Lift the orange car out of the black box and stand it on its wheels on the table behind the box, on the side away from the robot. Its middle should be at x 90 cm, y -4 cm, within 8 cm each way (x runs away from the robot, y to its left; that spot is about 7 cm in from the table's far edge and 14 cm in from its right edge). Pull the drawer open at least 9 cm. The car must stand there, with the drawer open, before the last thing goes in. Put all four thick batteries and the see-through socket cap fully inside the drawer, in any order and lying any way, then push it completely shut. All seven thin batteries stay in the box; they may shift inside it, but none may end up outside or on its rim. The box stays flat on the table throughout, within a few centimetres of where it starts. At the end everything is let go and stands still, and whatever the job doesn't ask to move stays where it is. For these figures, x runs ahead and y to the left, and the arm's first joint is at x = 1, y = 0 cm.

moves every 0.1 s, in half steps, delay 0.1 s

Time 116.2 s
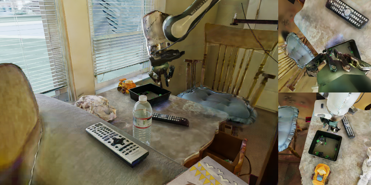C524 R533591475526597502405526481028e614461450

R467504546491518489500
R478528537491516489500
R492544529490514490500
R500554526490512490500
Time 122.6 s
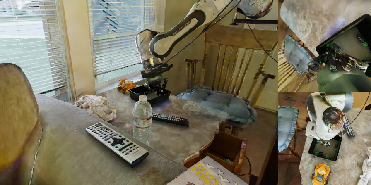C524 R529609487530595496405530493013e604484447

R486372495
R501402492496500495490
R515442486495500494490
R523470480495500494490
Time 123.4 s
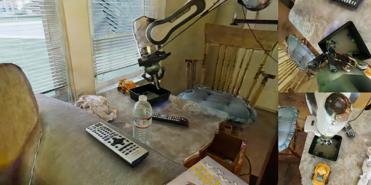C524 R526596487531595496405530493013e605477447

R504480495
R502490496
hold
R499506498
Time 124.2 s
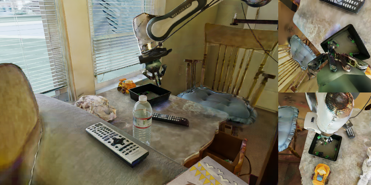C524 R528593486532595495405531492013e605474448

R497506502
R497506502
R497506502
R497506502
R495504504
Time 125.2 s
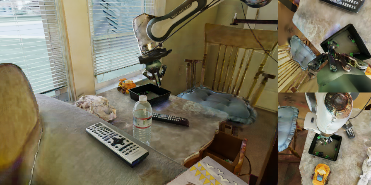C524 R528593486532595495405531494013e605475448

R496500501
R496500501
hold
hold
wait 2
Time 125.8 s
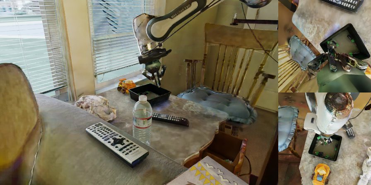C524 R527593486531595495405531494013e605475448

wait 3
R519500475500490500490
R535500450500484500490
R551498425501476502490
R556490432500480500490
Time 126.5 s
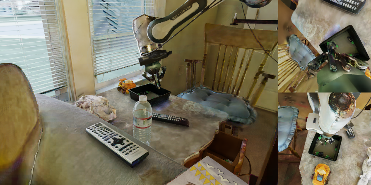C524 R527595483531595497405530489013e606474448

R568478427503480500490
R577472426503480500490
R582472416503478500490
R576474428504484499490
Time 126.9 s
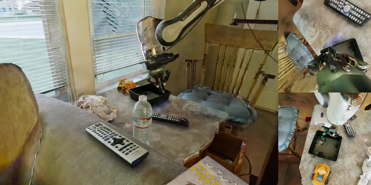C524 R533596472530595500407529476013e611467450

R579476426504484499490
R580476423504482499490
R584476415506478501490
R575476430506484501490
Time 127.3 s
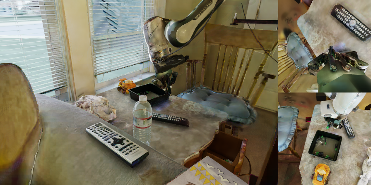C524 R538596463529596503410529468013e615461451

R577474430506484501490
R581474428504482499490
R583474421506480501490
R575476434503484500490
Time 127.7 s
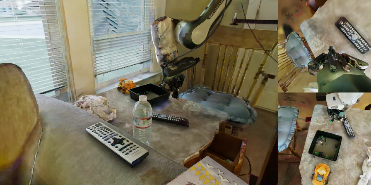C524 R545595453528596507413529459013e617454450

R577476433504484502490
R579476432504482502490
R582476424506480501490
R574478435506484501490
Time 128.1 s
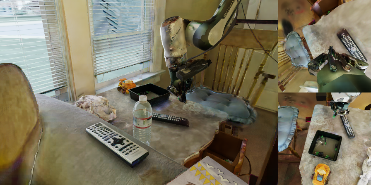C524 R552595443526596511418528450013e619449449

R575476434506484501490
R577476433506482501490
R582476426506480501490
R572476439506484501490
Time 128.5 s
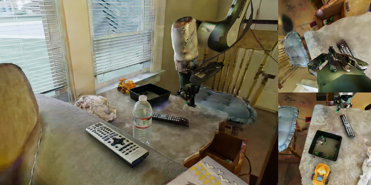C524 R558595432524596514424528442013e620445447

R575478440504484502490
R576482438504482502490
R583484431506480501490
R574484443506484501490
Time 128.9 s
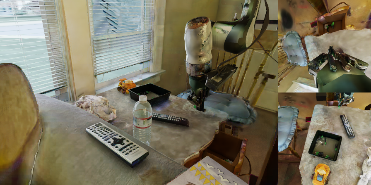C524 R566595421522596517431528433013e620442445

R576492444506490501490
R577500446506492501490
R584508442506494501490
R576508454
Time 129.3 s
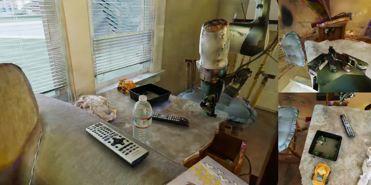C524 R574596412520596520436528429013e619441444

R579520459
R581532460
R587544458
R575538460
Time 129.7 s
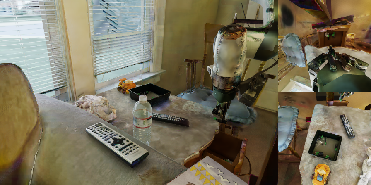C524 R583601407519596523437529428013e617443444

R565552470
R557566482
R554578491
R546590500
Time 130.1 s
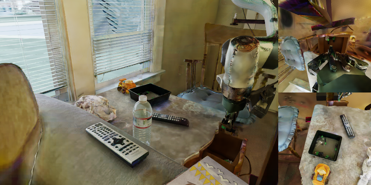C524 R589609404518596522437529428013e614450446

R538598503
R531598507
R528600506
R526602508
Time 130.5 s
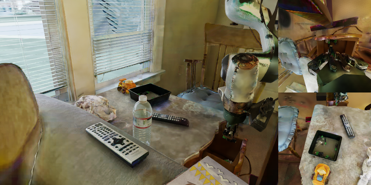C524 R592621406519596522437529428013e612461449

R525594506
R524590504
R521580501
R517568499
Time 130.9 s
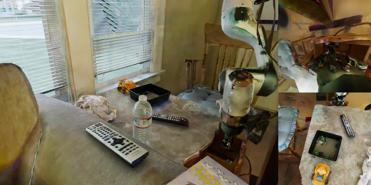C524 R594636408519596522437529428013e610474451

R516556498
R515540496
R516530498
R517524499
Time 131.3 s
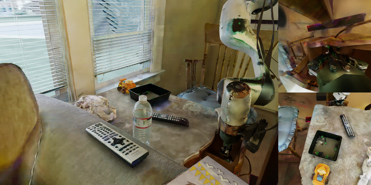C524 R595643409520596521437529428013e610482451

R517520499e505518504
R517518499
R519514498
R519512498
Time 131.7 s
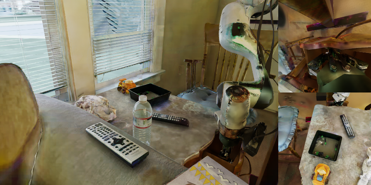C524 R595647409519596522437529428013e610485451

R520512500
R519508498
R518504497
R516500495500504500516
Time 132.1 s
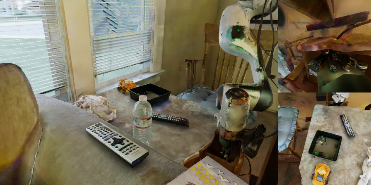C524 R596649410519596522437529428013e610487451

R516498495500504500516
R518496497500504500516
R515496496500504500508
R512494496
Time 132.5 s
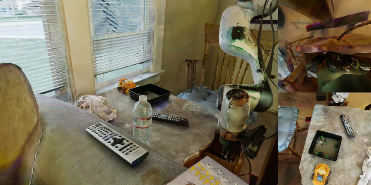C524 R596650410519596522437529428030e610488451

R509494495
R506494498
R503494500
R500494503
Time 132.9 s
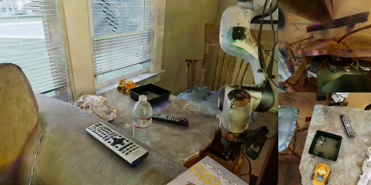C524 R598650409520596522436529429030e610488451

R501494504
R499496506
R498496504
R498496504
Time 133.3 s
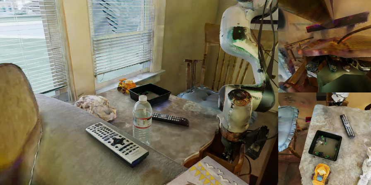C524 R598650409520596521436529429030e611488452

R498496501
hold
hold
hold
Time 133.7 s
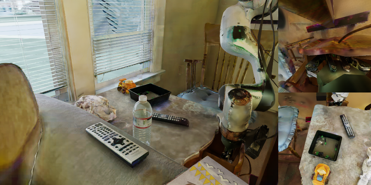C524 R598649409520596522436529429030e611487452

hold
R491468492
R485436484
R478404479
R478382479
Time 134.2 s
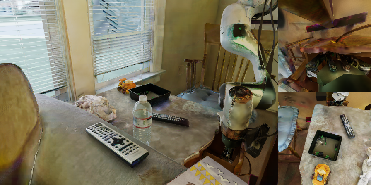C524 R596646408519596521436528429030e611484452

R478362479
R481348479
R484360482501492494470
R487376487497482492470
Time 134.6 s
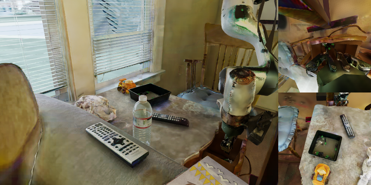C524 R591625402518596520435527429026e611468450

R494412495491470489474
R498440497487460487484
R498462497482454486493
R495474494479452486500e516476501
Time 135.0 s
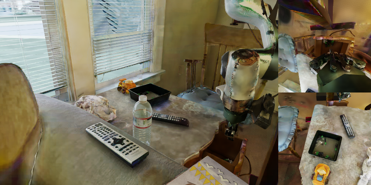C524 R590615401519596520448527419000e612457447

R489478493479450486500
R487478490477450487500
R484478489476450486500
R484478489477450487500
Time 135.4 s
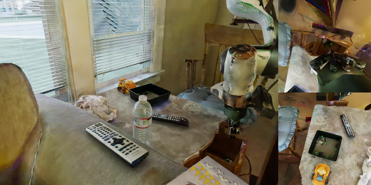C524 R590612400522596516476521405000e613454447

R483478491477450487500
R483480491477450487500
R483482491477450487500
R483484491476450488500
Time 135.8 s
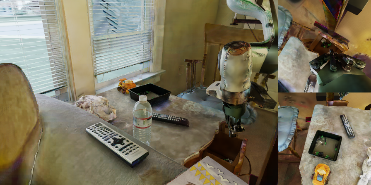C524 R590610398525596513500513401000e613452446

R483486488476450488500
R483488488477450490500
R485492487477450490500
R483494485476450488500
